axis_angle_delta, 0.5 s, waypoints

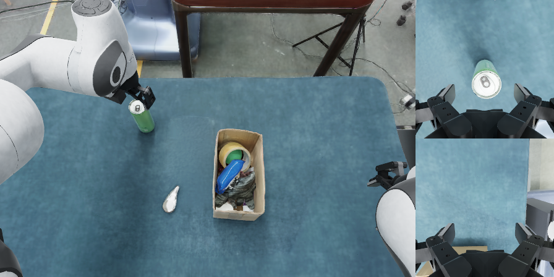R 339 -394 291, -1 -1 -100, -100 3 1, 85. L 648 188 190, -1 2 -100, 39 92 2, 85. Camera 247 -31 863, 39 0 -92, 1 -100 0

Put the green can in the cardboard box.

right position: 0.0 0.0 0.0
left position: 1.2 -0.1 -1.2; rotation: -0.72 -0.13 -0.68 1.9; gripper: 8.5
